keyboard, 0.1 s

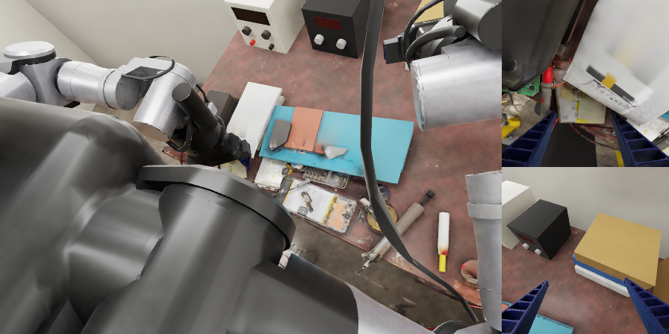R 134 481 411, 7 57 82, 100 -2 -7, 103. L -297 690 323, 0 100 0, 99 0 14, 74. Camera 705, -31 86 40, 94 34 0

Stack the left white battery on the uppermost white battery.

L> x23
